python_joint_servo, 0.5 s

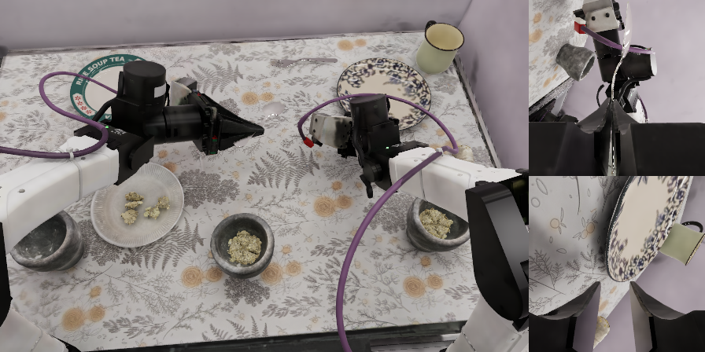R joints 19 108 60 4 20 -71, 469 -240 60, 75 -11 -65, 64 -9 76, 30. L joints -21 99 64 7 42 -92, 372 14 197, 37 -86 -35, 47 -15 87, 2. Camera -11 -11 746, 47 1 -88, 2 -100 0
right.servo_j([0.330, 1.893, 1.056, 0.068, 0.350, -1.247])
right.gripper.move(0.030)
left.servo_j([-0.366, 1.729, 1.115, 0.115, 0.739, -1.601])
left.gripper.move(0.002)

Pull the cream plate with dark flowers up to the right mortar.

right.servo_j([0.314, 1.956, 1.087, 0.110, 0.336, -1.257])
right.gripper.move(0.031)
left.servo_j([-0.366, 1.729, 1.115, 0.116, 0.739, -1.601])
left.gripper.move(0.000)
